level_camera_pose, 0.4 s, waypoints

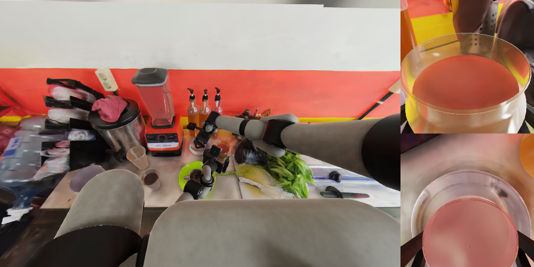R 3 592 503, -30 94 14, 41 0 91, 79. L 111 542 385, 57 19 80, 82 -1 -58, 84. Base. Camera 636, 1 71 70, 100 -1 0
R501648376470594514541500591079 L528635346557519580582499442084 B500500500

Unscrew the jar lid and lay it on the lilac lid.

R501649376469594514541500591038 L528635346557519580582499442042 B500500501
